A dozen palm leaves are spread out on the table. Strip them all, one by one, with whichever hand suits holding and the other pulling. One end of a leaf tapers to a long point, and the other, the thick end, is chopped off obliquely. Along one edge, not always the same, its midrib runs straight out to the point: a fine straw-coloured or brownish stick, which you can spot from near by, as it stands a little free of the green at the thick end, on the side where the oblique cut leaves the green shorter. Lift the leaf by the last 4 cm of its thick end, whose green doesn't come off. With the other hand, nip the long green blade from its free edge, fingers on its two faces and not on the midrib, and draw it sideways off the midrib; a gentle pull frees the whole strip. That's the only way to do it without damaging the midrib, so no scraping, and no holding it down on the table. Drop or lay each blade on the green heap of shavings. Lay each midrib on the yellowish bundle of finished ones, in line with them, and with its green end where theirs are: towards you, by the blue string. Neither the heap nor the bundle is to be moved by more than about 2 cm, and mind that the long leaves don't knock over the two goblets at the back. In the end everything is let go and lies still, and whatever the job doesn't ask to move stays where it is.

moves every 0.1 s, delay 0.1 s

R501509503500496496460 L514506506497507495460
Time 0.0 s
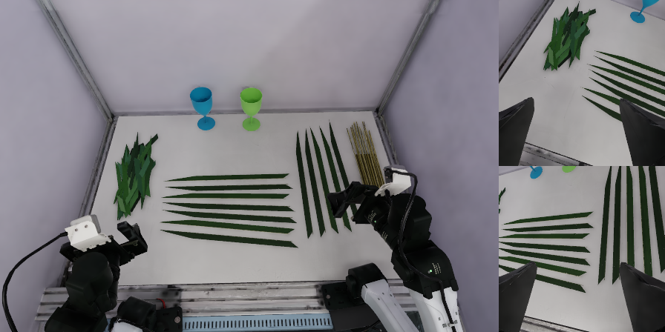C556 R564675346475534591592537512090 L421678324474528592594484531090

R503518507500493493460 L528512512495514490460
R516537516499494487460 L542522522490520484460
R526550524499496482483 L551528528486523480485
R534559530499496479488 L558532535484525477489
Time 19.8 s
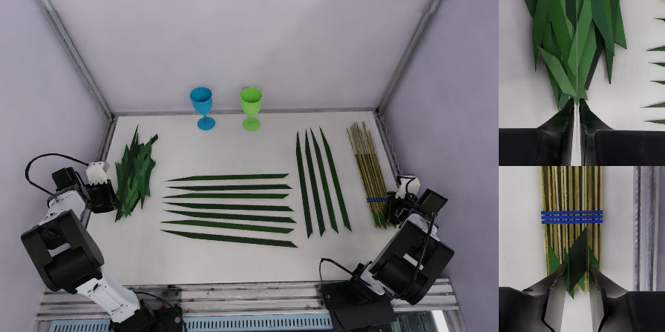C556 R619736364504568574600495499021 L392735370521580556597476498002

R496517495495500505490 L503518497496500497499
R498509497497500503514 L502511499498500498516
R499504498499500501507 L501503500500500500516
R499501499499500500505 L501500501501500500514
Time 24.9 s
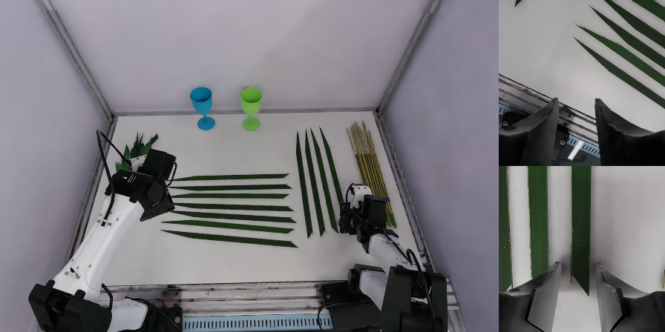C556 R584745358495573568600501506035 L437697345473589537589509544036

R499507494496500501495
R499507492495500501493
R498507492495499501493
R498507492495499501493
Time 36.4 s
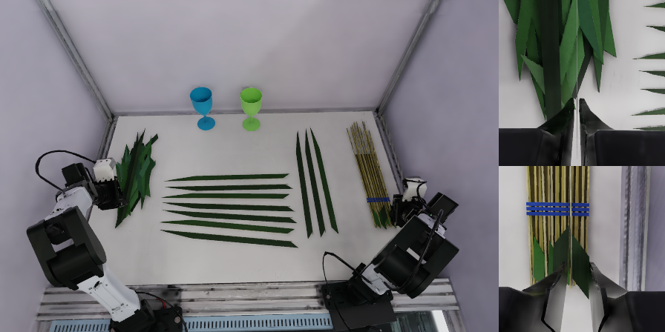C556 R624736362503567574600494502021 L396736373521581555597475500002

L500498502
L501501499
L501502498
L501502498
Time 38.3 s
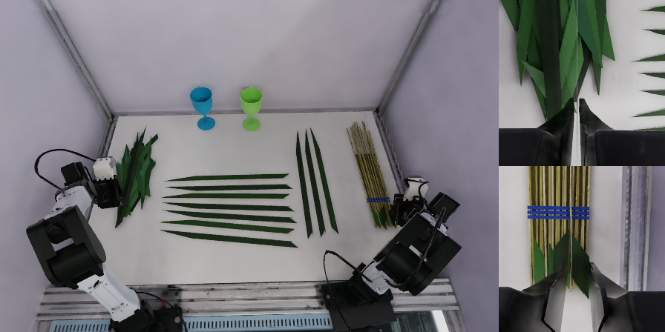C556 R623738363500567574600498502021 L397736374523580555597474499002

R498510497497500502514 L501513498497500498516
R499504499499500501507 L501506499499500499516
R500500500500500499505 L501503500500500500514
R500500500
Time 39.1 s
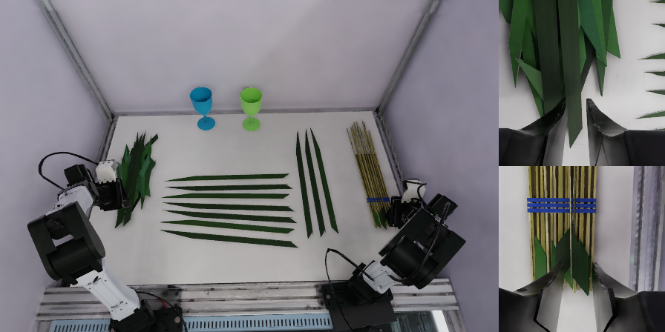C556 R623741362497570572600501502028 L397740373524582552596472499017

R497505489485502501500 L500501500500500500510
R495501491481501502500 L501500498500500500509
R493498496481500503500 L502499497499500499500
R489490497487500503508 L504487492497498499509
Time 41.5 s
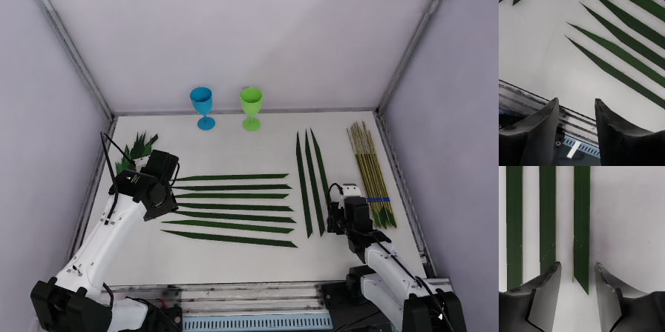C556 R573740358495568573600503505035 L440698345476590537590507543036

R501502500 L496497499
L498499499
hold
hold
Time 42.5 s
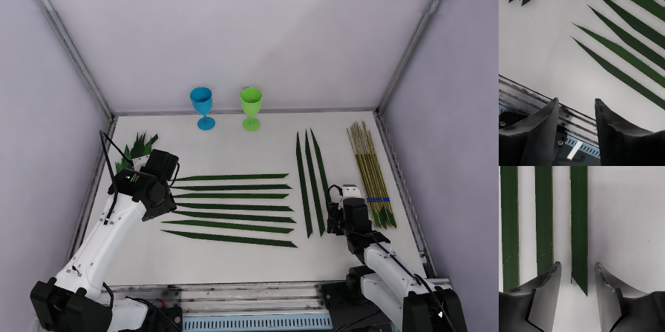C556 R574741358496568573600502504035 L438697345473589536589509545036

R499508496495499500500
R500506497497500500500
R500505497497500500500
R500505497497499500500
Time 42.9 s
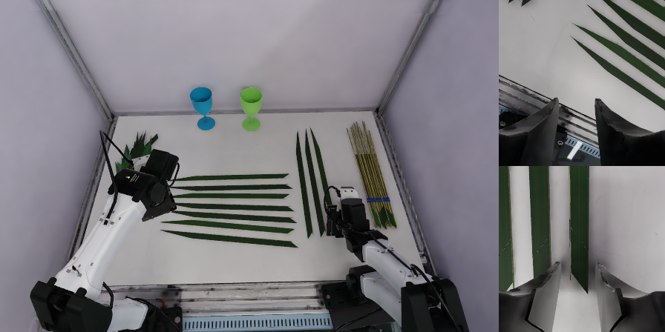C556 R574745356496573568600501504035 L438697345473589536589509545036

R501506497496500500500
R501508495495500499500
R500508494495499499495
R500508492495499500495
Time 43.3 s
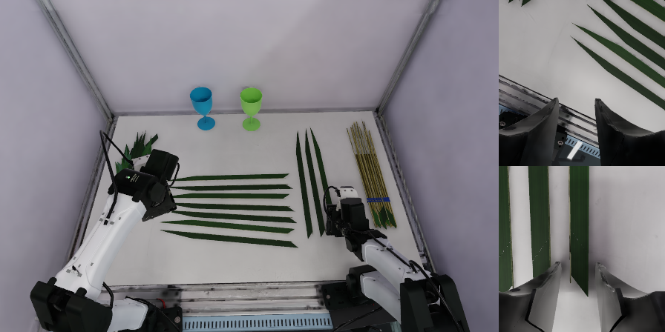C556 R574745357497573569600501504035 L438697345473589536589509545036

R501508491494499500495
R500508491494499500493
R499508491494498500495
R499508491494498500493
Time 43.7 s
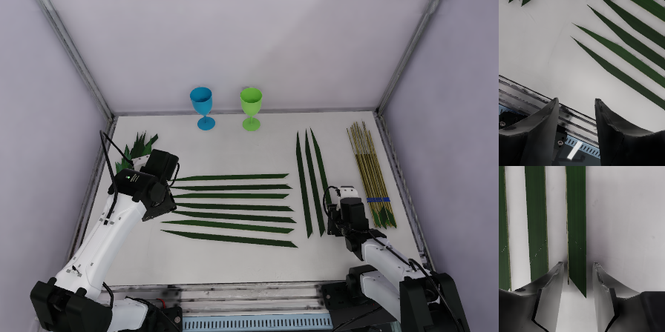C556 R574745357498572569600500503028 L438697345473589536589509545036

R499507490494498500493
R498507490494498500495
R499507490494498500493
R499507490494499500493
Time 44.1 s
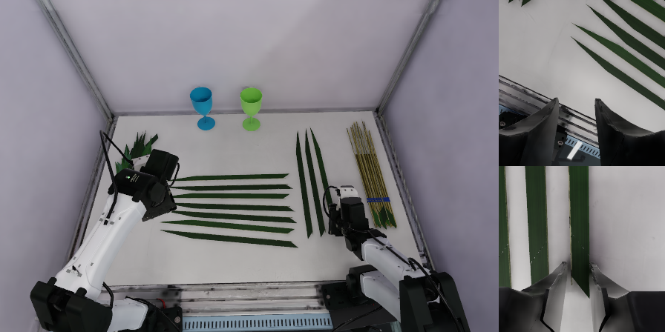C556 R574745357498572569600500503021 L438697345473589536589509545036

R500507490494499500495
R499507490495499500495
R500499488499499500506 L500500500500500500521
R501491487504500500500 L500500500500500500521
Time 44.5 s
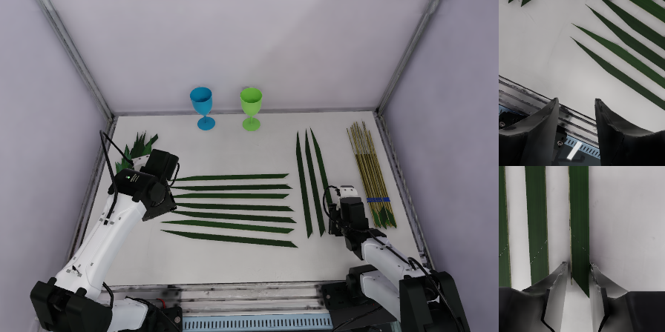C556 R574745357498573569600500503021 L439697345473589537589509545038

R505491478504500499500 L500500500500500500515
R508491474505500497500
R510480477512502491500
R512471478518504485500
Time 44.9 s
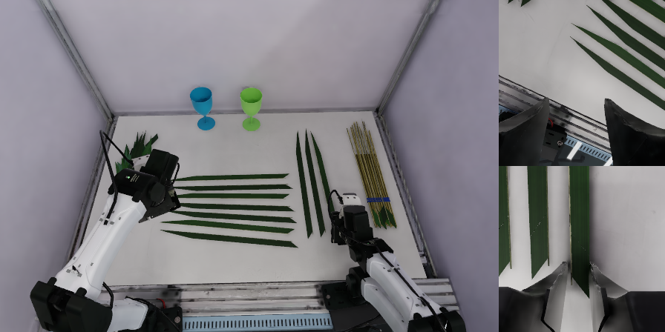C556 R574744349496572569600500505021 L439697345473589537589509545056

R503464486522503484500
R498462492523505486500
R490464495520505487500
R480456500524504490500
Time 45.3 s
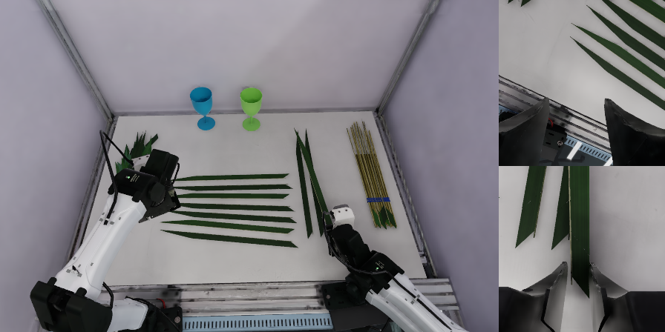C556 R569738342494563578598488518021 L439697345473589537589509545056

R467453502525500490500
R456455502526497489500
R444456501526493486500 L506502500500494500500
R433458500526489484500 L512505500501488500500
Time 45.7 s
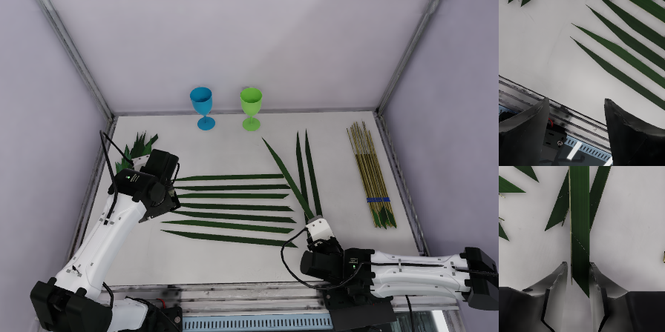C556 R558732335495556582583457534021 L439697345473589537589509545056

R424461500526486483500 L524507501500483501500
R420463499526484482500 L529508499499478503500
R418465501527484480500 L536507500498475504500
R417466502527483475500 L539506500497473505500
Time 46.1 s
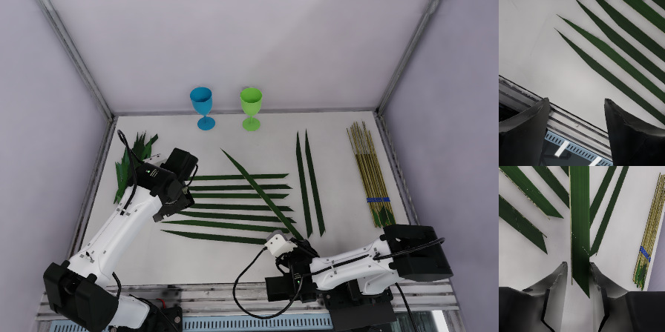C556 R538727332497545589560429538021 L449699347471590534584507554056

R415469504528483473500 L541507502498472505500
R414469505528484472500 L541508504498472506500
R417472507526486474500 L539516504498475506500
R419474507525488477500 L536523503498479506500
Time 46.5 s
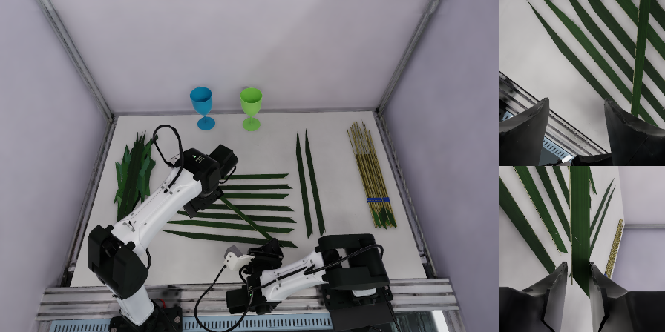C556 R517725332494533594531411533021 L466701350466590527573508568056

R433476508521492484500 L522529500499485505500
R445477508518495489500 L511530498500490504500
R462478508515498497500 L498527495500494504500
R473479509512499502500 L491528493499496504500
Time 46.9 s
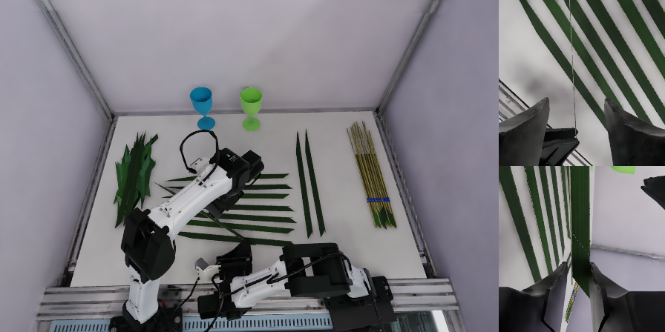C556 R496725333490523597500403523021 L480710353461589522563508577056

R483479508511500505500 L487528490497497505500
R486480507510500507500 L487523489497498505500
R489480506509501509500 L488515490497499505495
R489482505509501509500 L487510489497499505495
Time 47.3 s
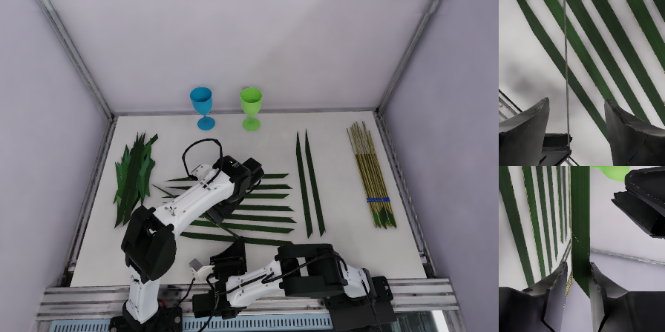C556 R493725333489521597495402520021 L479718352460589521561509579056

R490482505508501510500 L487506490497499505493
R490482505508501510500 L487505490497499505493
R491482505508501510500 L487504490497499505493
R492483504508501509500 L487503490497499505493
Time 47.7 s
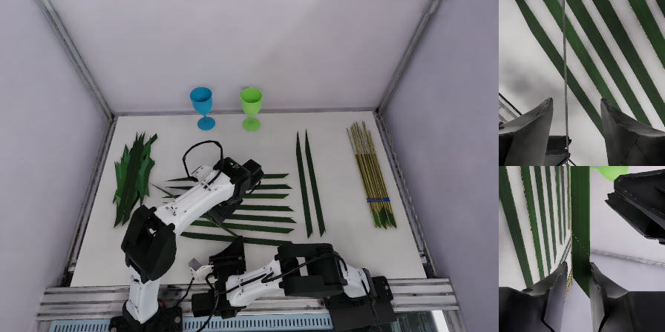C556 R493724334489520597494402520021 L479719352460589521561509579048

R494486502506501507500 L487503490497499505493
R498490500504501504500 L486503490497499505493
R501495500 L488502491497499504500
R503500500 L490499493499500503500
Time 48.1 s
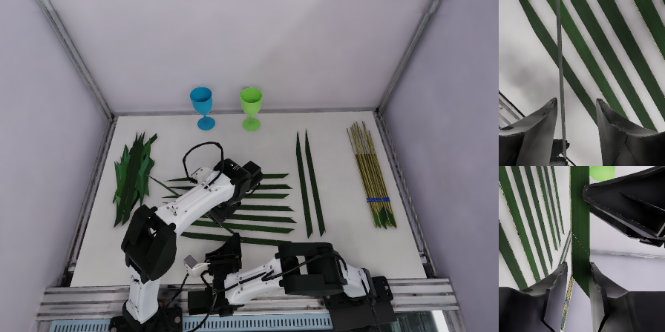C556 R489720335489512599504401513021 L478720351458589519560512579038

R504503500 L494496496
R504504500499500497500 L495495498
R503504500 L498493500
R502504500 L499494501
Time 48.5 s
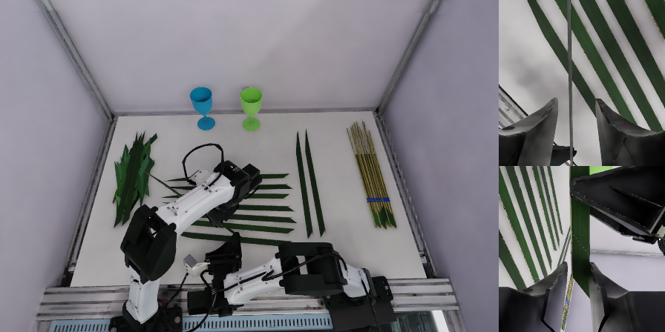C556 R490719335489511599505401512021 L476721349456588517560514579037

R502504500 L500497500
R502504499
R501504499
R501504500
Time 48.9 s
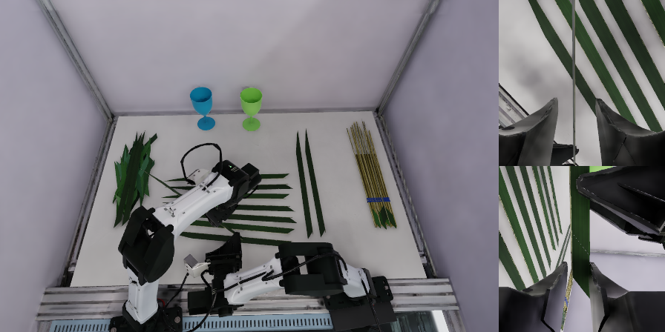C556 R490719335489511599504401512021 L476720349456588518560514579037

R501504500
R500504499
R500503499
R499502499
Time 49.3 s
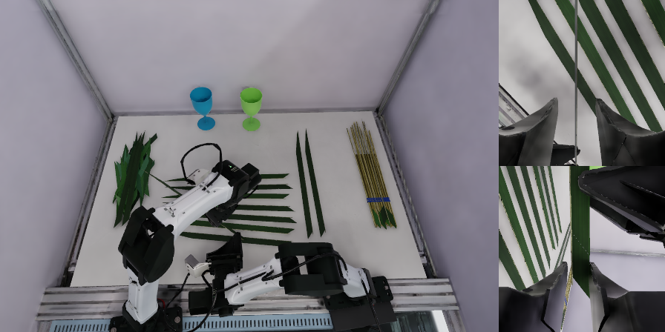C556 R491719335489511599503401512021 L476720349456588518560514579037

hold
hold
hold
hold
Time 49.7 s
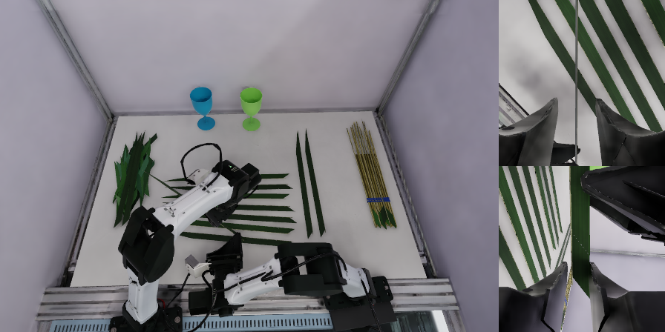C556 R491720335489512599503401512021 L476720349456588518560514579037

hold
hold
hold
hold
R499499500500500501490 L500501501500500500481
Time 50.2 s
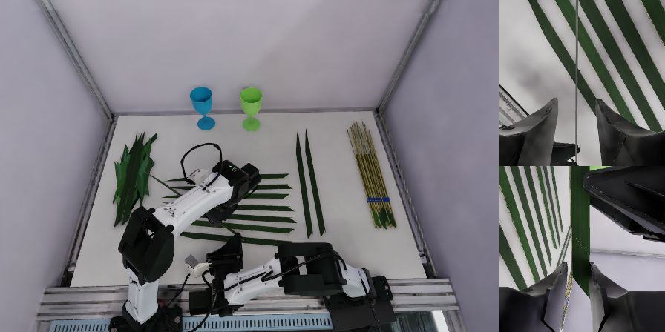C556 R491720335489512599503401513021 L476720349456588518560514579037

L500501501499500500481
L500501500499500500468
L500501500499500500481
L500501500499500500490
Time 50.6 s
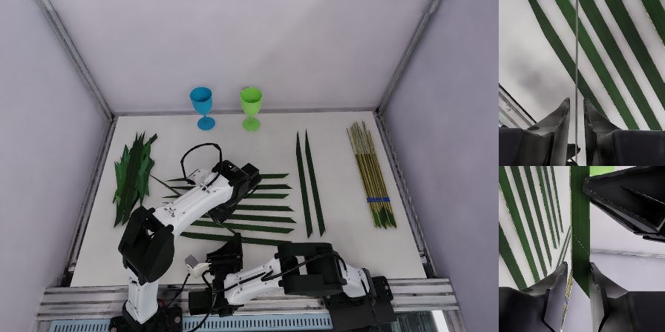C556 R491720335489513599503401513021 L476720349456588518560514579007

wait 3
L498496499498500501499
L496491498497500502499
L497481502498500501499
L499473506500501500499
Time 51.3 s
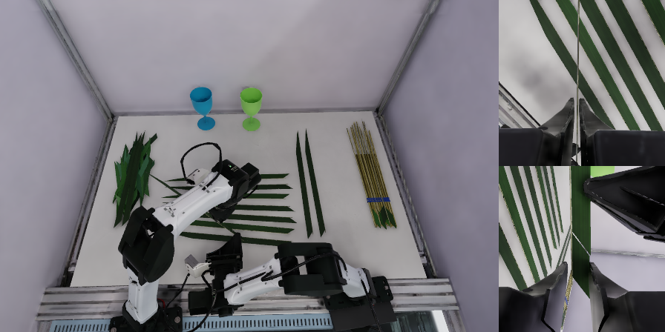C556 R490720335489512599503401513021 L475719349455588518560514579002

R513504504496502505490 L491477517504507499499
R525507509492505509490 L482486525508513499499
R546506517488509514490 L465494527509519501499
R560500525485512519490 L453494528512521500499
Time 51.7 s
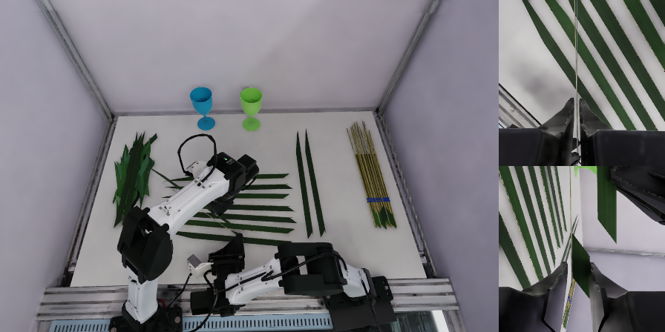C556 R494722335491515598506401515021 L473715353458588521564512576002

R573494530483514525490 L447490528514523500499
R577494530482515529490 L447489529515524500499
R579498528482513530490 L450491529514525499499
R578502526482511527490 L452494528513526499499
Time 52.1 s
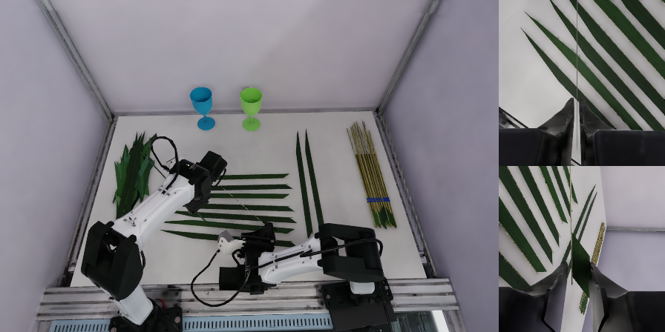C556 R518720344501529596527408527021 L456714358463587534576506565002

R578507522482508524490 L454497527512526497499
R576508520481506522490 L456498525512528496499
R572510518482503523490 L458498524512529495499
R569511517483501524490 L458497524513530494499
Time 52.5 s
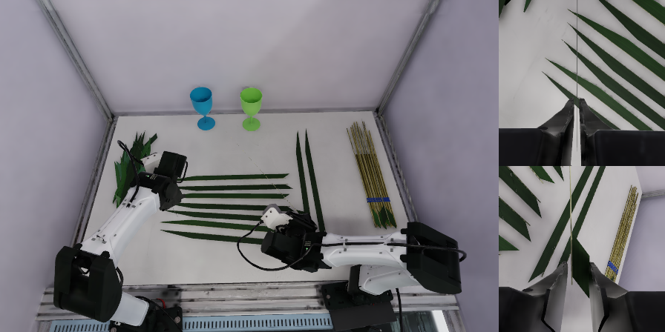C556 R547720352506545589555424535021 L437715362472585545586500552002

R559510515487498524490 L458498523513530494499
R549509513489496523490 L458500522512530493499
R539508512492493520490 L459502520512530493499
R533508513494492519490 L460504518511530493499
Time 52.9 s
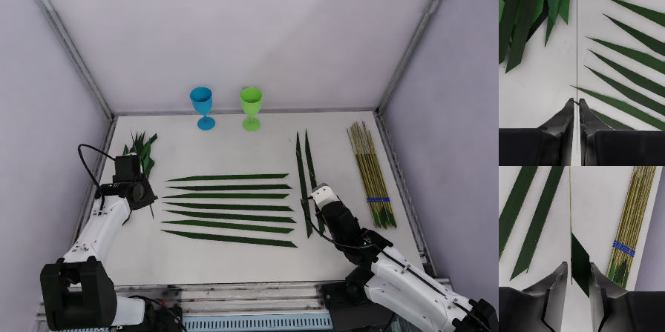C556 R573719357505554584580447529021 L420717365487584553593492536002

R534510513496491518490 L459510518510530493499
R535507515499492519490 L459516519508530493499
R547506517501497521490 L458518521508528493499
R558504521503501523490 L456512525510526493499
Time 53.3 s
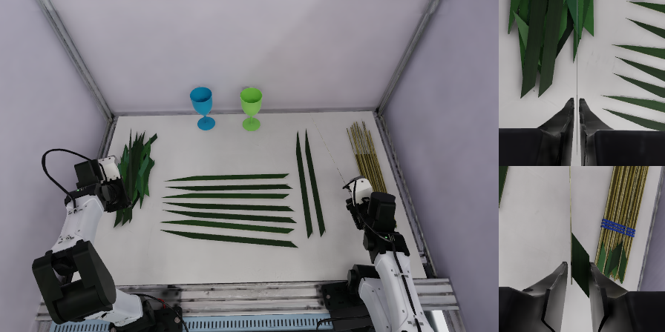C556 R593724358506563578591465521021 L404724365504584554597483520002

R568503523505506520490 L459511525510521495499
R574503524506510516490 L462515523508517496499
R557506523508507510490 L475516520507513497499
R543504523509505505490 L484514519506510497499
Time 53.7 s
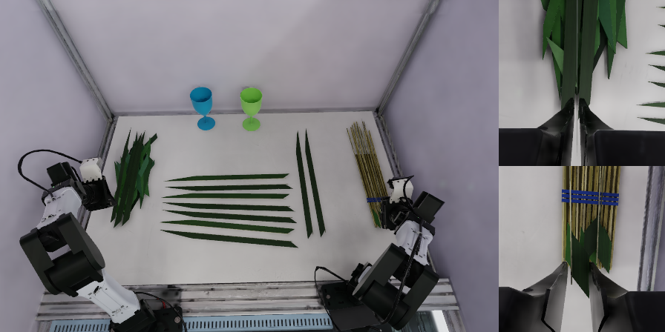C556 R613732357503571570599490506021 L390730369514583554597478508002

R524502520509501501490 L493507516506508497499
R513500517507499500490 L496500516507506498499
R508495514508498499490 L497496514507505499499
R506491512508498499490 L498494513507504499499
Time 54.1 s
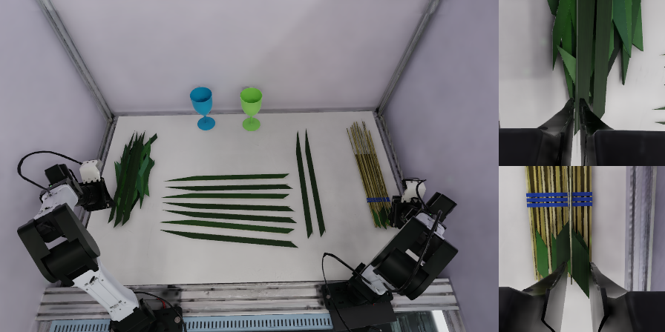C556 R622738360503572570600496499021 L386736371519583552597476503002

R505490511508498499490 L498494513507504499499
R504490510507498499490 L498494513507503499499
R503491510507498499490 L498494512507503499499
R503491510506498499490 L498494512507503499499
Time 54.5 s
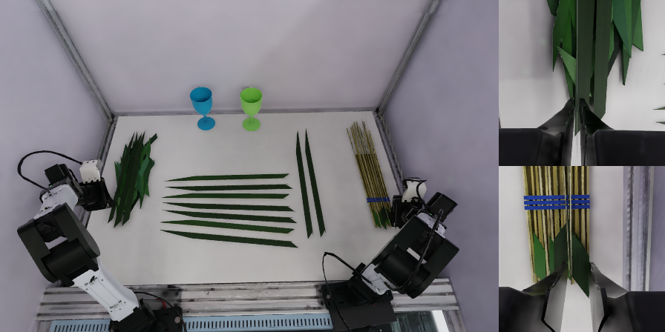C556 R623738361504571571600496499021 L386736371520583552597476502002

R503492509506498499490 L498494511506503499499
R502494506504499499490 L498495509505502499499
R501497503 L499497506503501500499
L500499502
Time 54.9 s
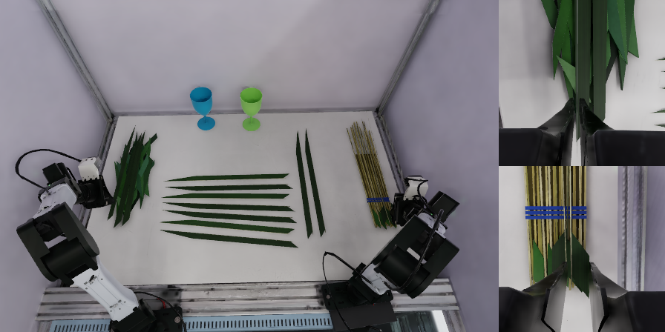C556 R624736363503567574600495500021 L385735374522580556597474499002

hold
hold
R499501499
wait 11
R500501498
R499508497497500502490 L502508498498500499499
R497515496495500505490 L503515497496500497499
R496518495495500506490 L503518496495500497499
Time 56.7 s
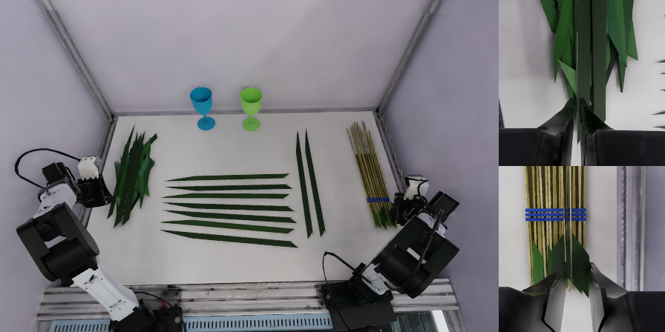C556 R624735363503566575600495500021 L385734374522579557597475499002

R495519495494500506490 L504521495494500496499
R497511497497500503514 L503516496496500497516
R499506499498500502507 L502509497497500498516
R499504499499500501505 L502505498498500499514
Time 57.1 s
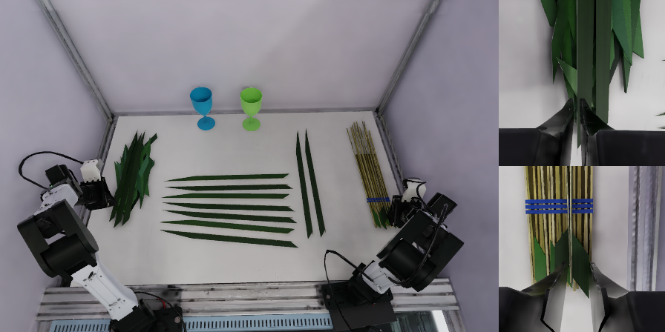C556 R623740362500570571600500500026 L386739374524581554596472500010

R499504499 L502505498
R499503499 L502505498
R499504499 L502505498
R500503499 L502504498
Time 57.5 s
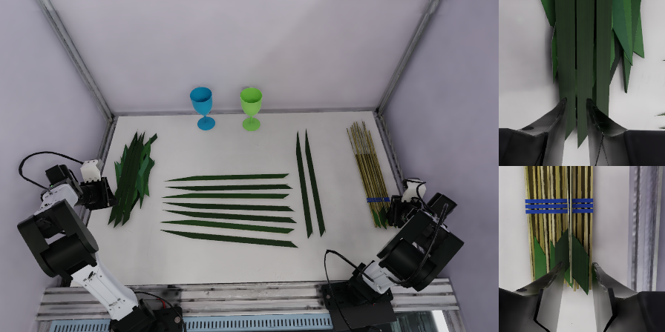C556 R623740362500570571600500500027 L386739374523581554596472500017

R498505494492500502500 L501504498499500499510
R497505489485501502500 L501503498499500499510
R496500492482500502500 L501500498499500499509
R495496496481499502500 L503498498
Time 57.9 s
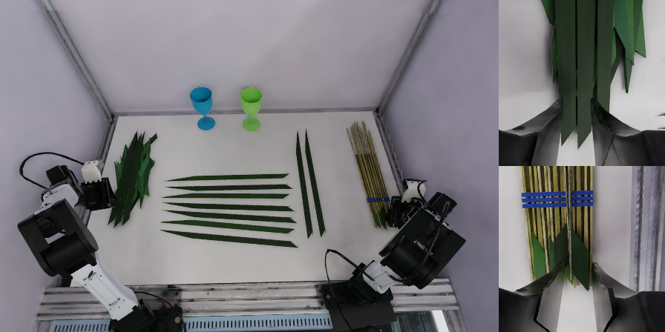C556 R623741361499575566600502499027 L386740373524581553596472500027

R491489497487500502509 L507487496498500498509
R488484495493502502509 L511476494497499497508
R475480491498504502507 L524461493498497496506
R466473492503505501500 L535446495501496496500
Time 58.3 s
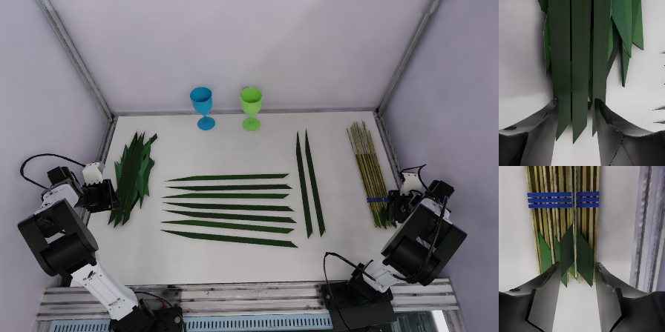C556 R622739362498582558600503500035 L387740371526583550595469501035

R452476492506505501500 L551436496504495496500
R443486487506505502500 L564438491505494495500
R439498484505506504500 L574453483502494492500
R441503485505508504500 L577466480499493491500
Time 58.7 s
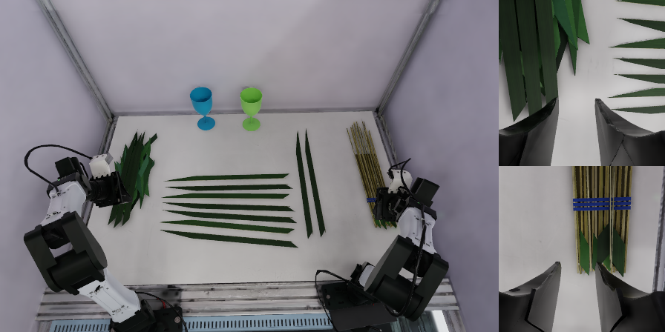C556 R609731361500577563600501499035 L400727370528581551594466502036

R444506488506509503500 L576474481498492490500
R447507492507510502500 L575477481499491490500
R451507497509510502500 L575478483501491491500
R455507502511511502500 L574478486502490491500
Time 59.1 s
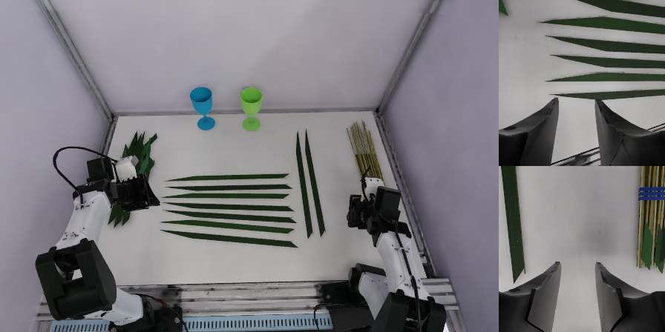C556 R585732356496574567600504502035 L429719361535581548590458505036

R459508505511510502500 L569479489504492492500
R461509506511508503500 L564482491504492492500
R469510507509507502500 L551485493504493494500
R476511507507505502500 L540487496504495495500
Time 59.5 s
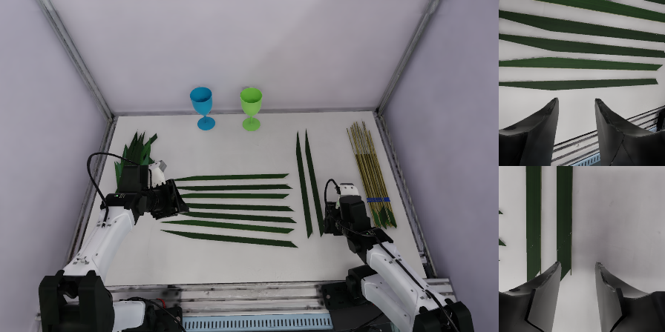C556 R569736355492571570600506505035 L450716355540579547588453505036

R487509506505505500500 L525489500505496496500
R494506505504504500500 L515490502505497497500
R499501506505504500500 L506491504505497498500
R502499505505504500500 L503490505506497499500
